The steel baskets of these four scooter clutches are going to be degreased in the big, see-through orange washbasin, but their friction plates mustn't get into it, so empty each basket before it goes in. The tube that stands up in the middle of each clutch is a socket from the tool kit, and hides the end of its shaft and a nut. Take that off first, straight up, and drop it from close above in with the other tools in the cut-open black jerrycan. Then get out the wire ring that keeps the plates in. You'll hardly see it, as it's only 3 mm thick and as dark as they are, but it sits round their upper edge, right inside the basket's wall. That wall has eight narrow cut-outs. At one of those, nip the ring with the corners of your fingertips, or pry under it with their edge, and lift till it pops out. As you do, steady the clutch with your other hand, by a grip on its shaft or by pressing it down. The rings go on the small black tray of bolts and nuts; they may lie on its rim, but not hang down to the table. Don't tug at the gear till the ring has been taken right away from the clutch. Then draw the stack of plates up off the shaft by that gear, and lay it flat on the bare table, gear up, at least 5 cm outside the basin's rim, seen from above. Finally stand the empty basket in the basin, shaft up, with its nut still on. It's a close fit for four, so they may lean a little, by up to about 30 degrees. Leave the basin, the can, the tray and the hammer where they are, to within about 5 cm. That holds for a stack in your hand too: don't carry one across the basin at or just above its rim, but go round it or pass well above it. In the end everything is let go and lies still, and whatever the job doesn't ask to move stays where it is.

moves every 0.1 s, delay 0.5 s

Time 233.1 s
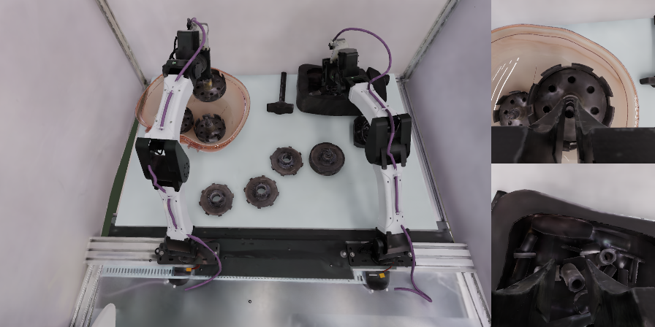C563 R569716458484548586598497520034 L453678436507557582600497494009

R506486500 L474530534512498498492
R505484501 L476530535514500498492
R503484502 L482527533515501498492
R500485501 L487524535518502499492
R498488501 L493525533519503499492
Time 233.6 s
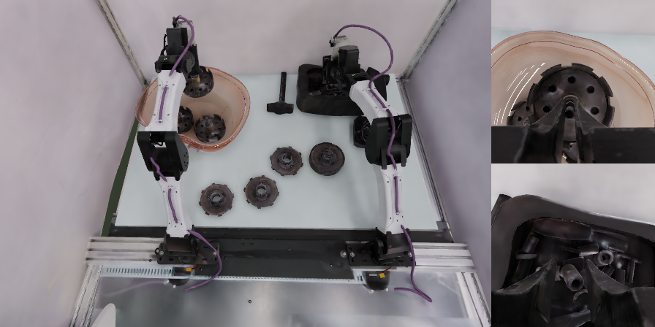C563 R569715457485549586598497519034 L440683444498556583600497505009

R498492500 L498529529518504499492
R498493500 L501531525516504499492
R498494500 L502530522514504500492
R498496500 L503524521511503500492
R498498500 L504523518506503500492
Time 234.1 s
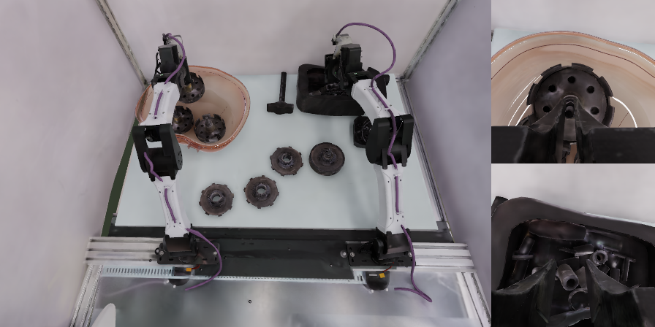C563 R571713458486549586598497518034 L428699450494550586599495510009

L503529515501502500492
L503535512497502500492
L503536510495502500492
L503537508493502500491
L503536505493501500492
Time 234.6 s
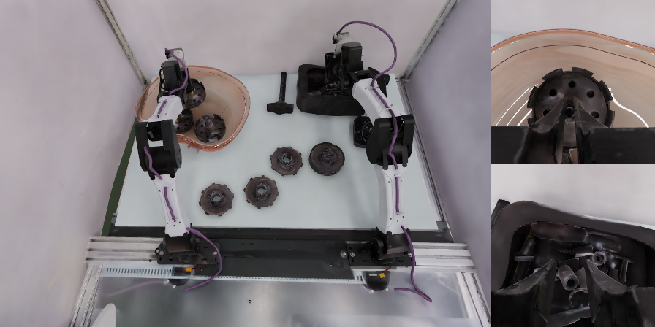C563 R571711458486548587598497518034 L427709454496540591599493508009

L503536503493501500491
L503535502493501500491
L503535502493501500491
L503535502492501500491
L503535502492501499491
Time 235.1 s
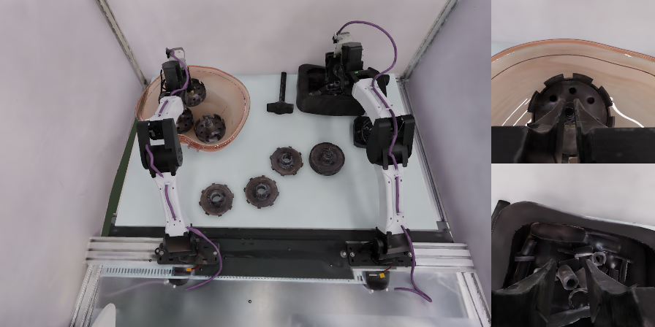C563 R571711458486548587598497518034 L427710458496537593600494507009

L503534500492501499523
L503532497492501499523
L502530493492500499521
L500533490490499499500
L501541487487499499500
L501543486486499499500
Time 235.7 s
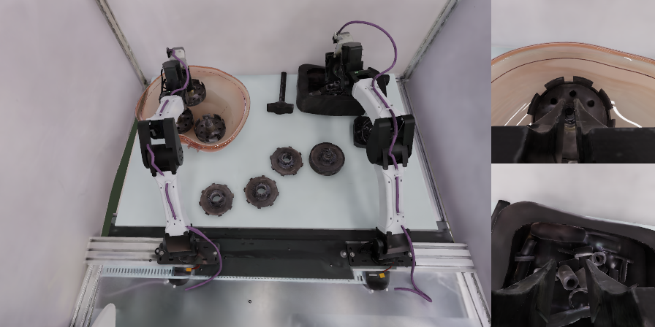C563 R571711458486548587598497518034 L427711460497536593600494506010

L501540486486499499500
L501526486487500499500
L501511487490500499500
L502502489491500499500
L502502489491500499500
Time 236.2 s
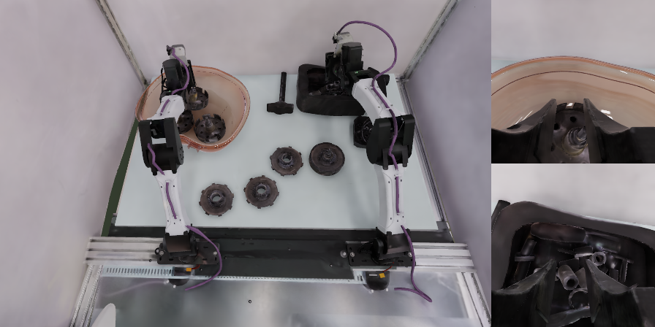C563 R571711458486548587598497518034 L428708462498531595600494504031

L502498489492500499500
L501495490493500500500
L501492490493500500500
L502489490494500500500
L501486491495500500500
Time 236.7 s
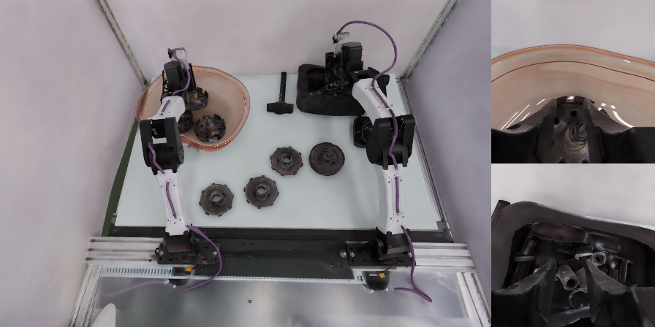C563 R571711458486548587598497518034 L427712461497535593600494505031

L502484492496501500500
L502483492496501500500
L502483492497501500500
L502483493
L502483493
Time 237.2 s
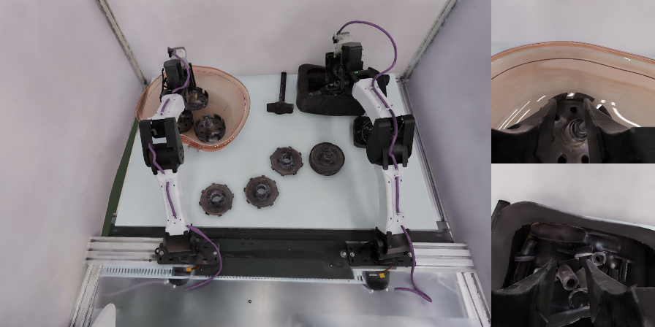C563 R571711458486548587598497518034 L427712461497539592600494506031

L502483494
L502483494
L501484494
L501485495
L501486498
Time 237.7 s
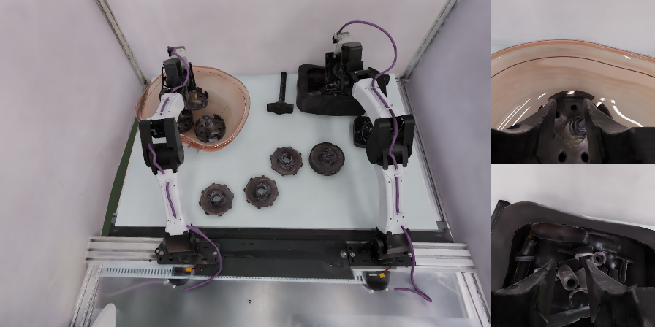C563 R571711458486548587598497518034 L427712460497541591600494506031

L500488502
L500491504503500500500
L500493504503500500500
L500495504
L500497503
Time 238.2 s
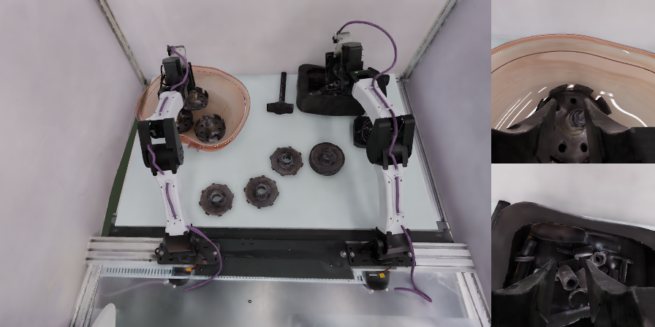C563 R571711458486548587598497518034 L428711458498545589600494506031

L500498503
L500498503
L500498503
L500498502
hold
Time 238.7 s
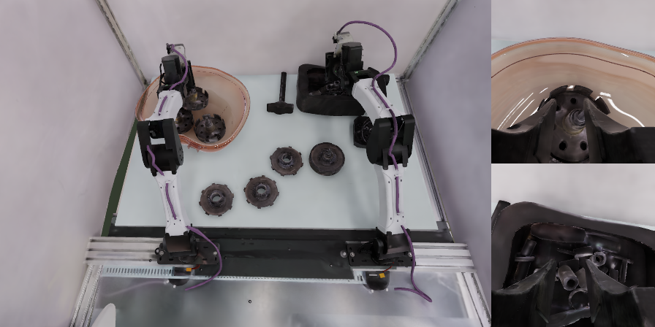C563 R571711458486548587598497518034 L428709458497544590600494506031

hold
hold
hold
hold
hold
L500502500
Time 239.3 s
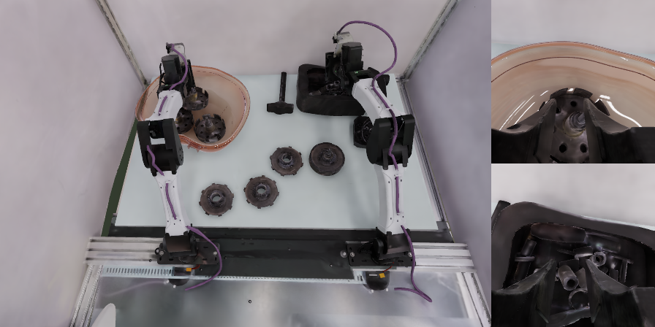C563 R571711458486548587598497518034 L427708458497542591600494506031

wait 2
R500496498 L502500498
R500490497 L504498496
R500482491499498500500 L510493491
R500474485499496500500 L515487485
R500469473499493500500 L521481477
R500464464499489499500 L529477472
R502474454499485498500 L531478470
R505486453499482497500 L530482469497498500500
R505502451497480497500 L528492468496499500500
R504508453497479497500 L527500467494500500500
R501508453498478497500 L530510467494503500500
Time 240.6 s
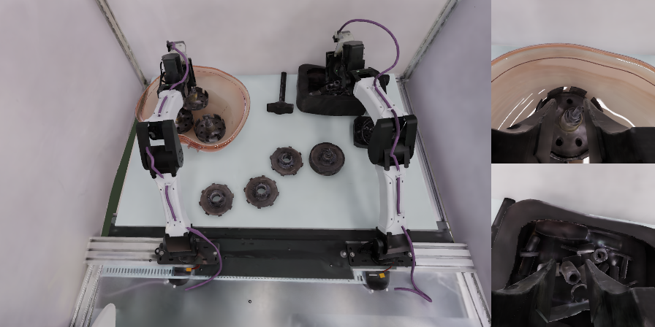C563 R570707454483549586598498521034 L431703456498540591600494505031

R499505452499477497500 L532515468494505499500
R498500452500476498500 L535519468495508499500
R499499452501476498500 L538518471497510499500
R499502450500476498500 L540516473498512499500
R499507446498476498500 L542513474500513499500
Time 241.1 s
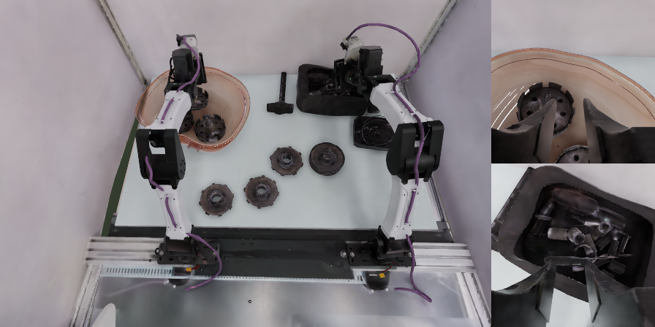C563 R573703436468552579592499538034 L445689447501536593600494501031

R498511444496476497500 L543511474500514499500
R498513442495476498500 L543511473501515499500
R498515441494475498500 L543511473501515500500
R498516439493475498500 L543512473501515500500
R496518440493476499500 L543513473501515500500
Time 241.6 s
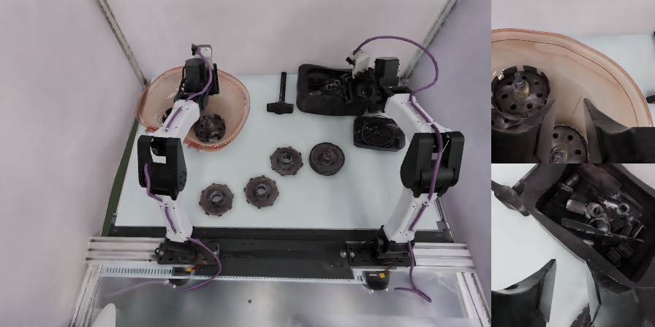C563 R575702420451552570581497559034 L458693437511539591599494491031

R494520439492477499500 L543514473501516501500
R489525447493480500500 L542514472501516501500
R486528456493482501500 L542514472501516501500
R483532469493487502500 L542513472500516501500
R481533478494490502500 L542513471500516501500
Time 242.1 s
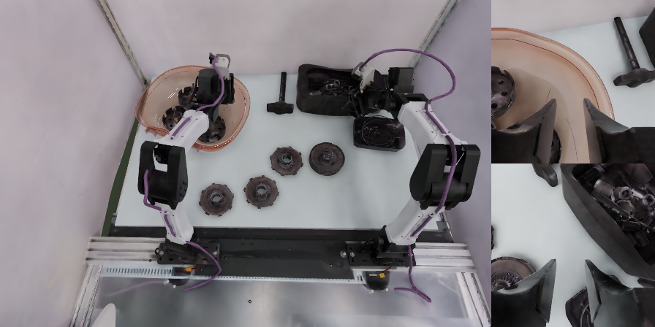C563 R577702404438554556564494576034 L475694429527537589596492474031

R482529484494493502500 L541514471500515501505
R482526489495494502500 L541516470500515501505
R487520491496496502500 L541516470500515501500
R491520491495497502500 L541516470501516501500
R493521489493497503500 L540516470501516501500
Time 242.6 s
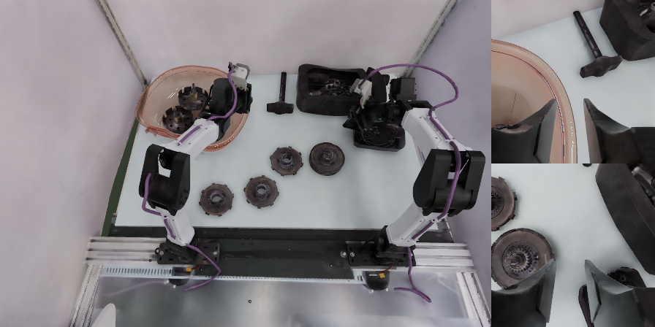C563 R576707393431557544550495586034 L492695420543534583590492457031

R494519488493497502500 L539516470501516501500
R494519487492497502500 L539517470500515501500
R494519487492497503500 L540519470500515501500
R494518488492497503500 L540522470499515502500
R494514489494498502500 L540525471499516502500
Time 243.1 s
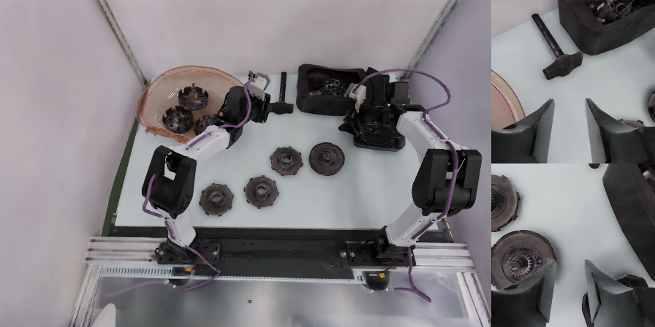C563 R573710392429556543548493588034 L510696411558532575581493441035

R496506492496498501500 L539530471498516503500
R497500495 L540533472498516504500
R499497499 L541534472498515504500
R500497501 L542530473499516503500
R501496502 L542525474500516502500
